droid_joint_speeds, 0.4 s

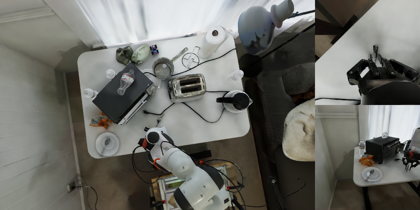R joints 15 22 9 -143 -16 166 80, 413 219 13, 1 0 -100, 65 76 0, 26. Camera 502 172 1474, 7 -2 -100, -20 -98 0

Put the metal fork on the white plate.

[0.00, 0.02, 0.00, 0.01, 0.00, 0.00, 0.00, 0.74]
